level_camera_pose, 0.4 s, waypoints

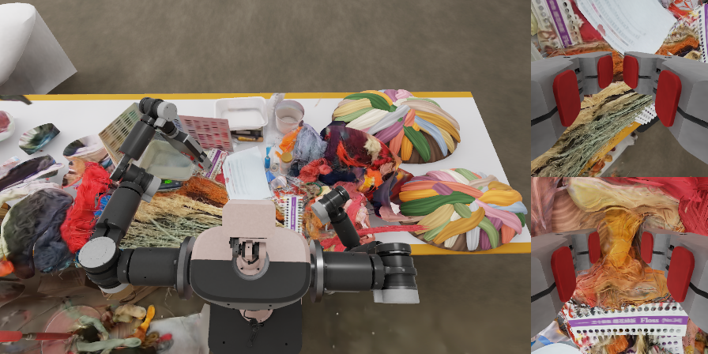R 312 1378 488, 10 99 12, -15 13 -98, 56. L -246 1219 672, 33 94 -5, 78 -30 -55, 18. Camera 1473, 1 89 46, 100 -1 0
R578845372510599512485513402056 L439805418533594495578470445018

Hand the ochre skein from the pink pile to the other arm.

R578845372510599512484513402056 L439805418533594496578470445018
